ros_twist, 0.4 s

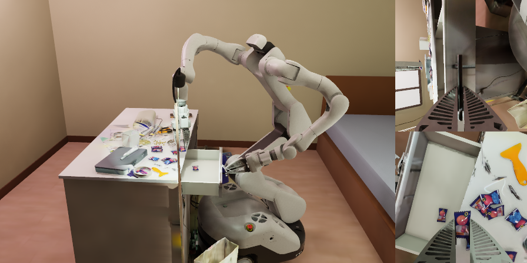R 461 17 166, -1 0 -100, 99 -11 -1, 29. L 251 159 62, 84 -39 -37, -34 16 -93, 9. Camera 985 1683 896, -33 -88 -34, -94 35 0

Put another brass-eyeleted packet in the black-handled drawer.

right_twist: {linear: {x: -0.089, y: 0.093, z: -0.029}, angular: {x: 0.02, y: -0.01, z: 0.09}}
right_gripper: {position: 0.026}
left_twist: {linear: {x: 0.000, y: 0.000, z: 0.000}, angular: {x: 0.00, y: 0.00, z: 0.00}}
left_gripper: {position: 0.006}
